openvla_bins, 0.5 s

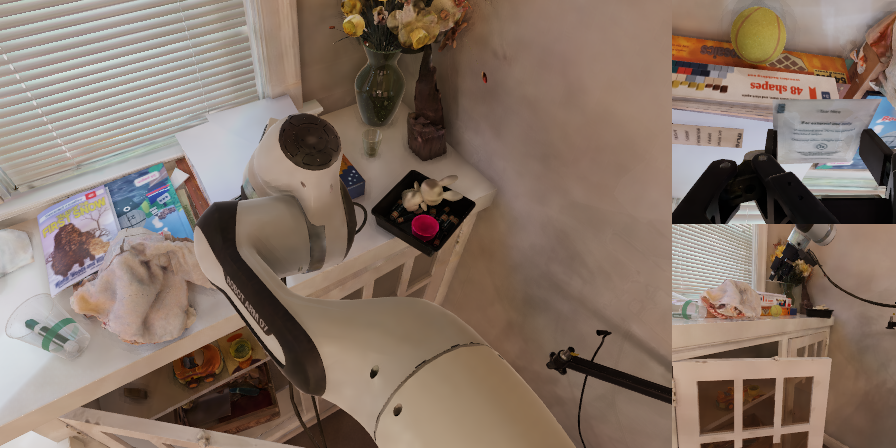R -153 -30 770, -36 17 92, -78 47 -40, 63. Camera 1153, 1 -62 -78

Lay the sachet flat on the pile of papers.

94 94 163 141 135 148 67
